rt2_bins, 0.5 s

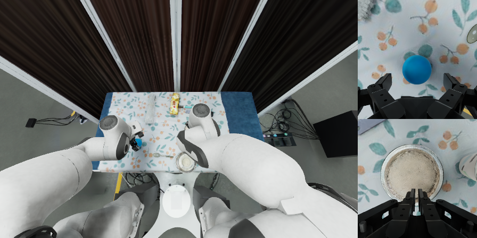R 440 -113 94, 4 -2 -100, -53 -85 0, 6. L 357 250 85, 0 0 -100, -83 -56 0, 85. Camera 192 -28 881, 38 2 -92, 6 -100 0

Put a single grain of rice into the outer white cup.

0 117 72 144 129 133 128 255 128 128 128 128 128 128 1
